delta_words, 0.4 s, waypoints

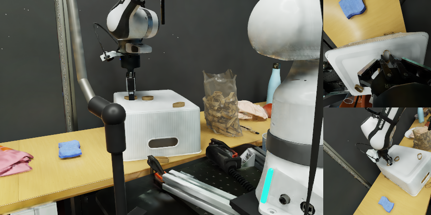R -119 206 982, 0 100 0, -10 0 100, 27. Camera 372, 0 25 97, 100 0 0

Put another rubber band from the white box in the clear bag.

R right 19 up 68 near 1 tipnear 1 ccw 6 tipright 2 close 27
